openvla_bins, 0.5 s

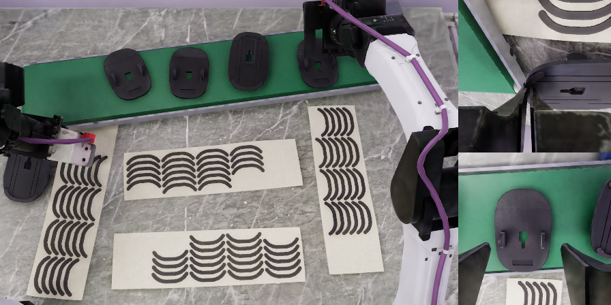R 201 -219 919, -8 -32 94, 99 -9 6, 79. L -374 -27 880, 5 11 99, -18 98 -10, 4. Camera 863, 2 -39 -92

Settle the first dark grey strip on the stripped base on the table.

128 128 128 128 128 128 234 128 128 128 128 128 127 57
